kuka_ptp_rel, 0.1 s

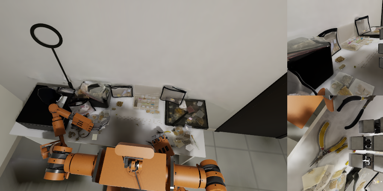R joints 64 -69 -129 -112 -139 21 115, 237 -162 39, 10 -20 -98, -92 36 -17, 41, tips -130 -51 134, -157 -111 118, -116 -125 123, -94 -152 115. L joints -97 -54 -118 86 -106 -135 -21, 413 424 151, 94 1 -34, 12 -94 33, 121, tips -132 38 143, -217 178 106, -192 209 104, -161 233 93. Camera -89 -36 1356, 53 4 -85, 10 -99 2

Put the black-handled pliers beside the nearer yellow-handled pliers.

R: PTP_REL {A1 0.54, A2 1.69, A3 0.09, A4 -0.55, A5 0.42, A6 -0.22, A7 1.18}
R: GRIP(40.2)
